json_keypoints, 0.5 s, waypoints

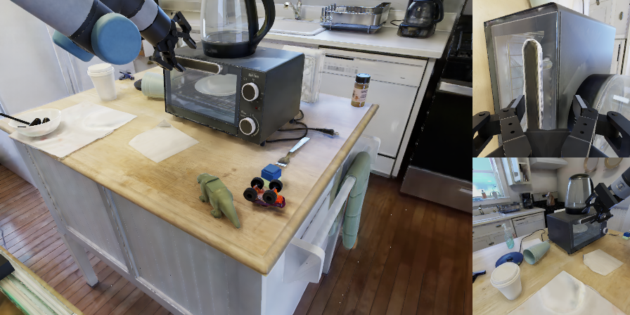R 615 -15 214, 70 -6 -71, 71 -6 71, 60. Camera 2 -557 419, 70 45 -55, 53 -85 -2
{"arm": {"points": [530.3, -7.9, 299.2, 586.5, -13.2, 186.0, 642.9, -17.8, 242.4]}}

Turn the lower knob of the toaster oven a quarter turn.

{"arm": {"points": [511.3, -6.4, 309.1, 567.8, -11.5, 196.0, 624.1, -16.0, 252.6]}}
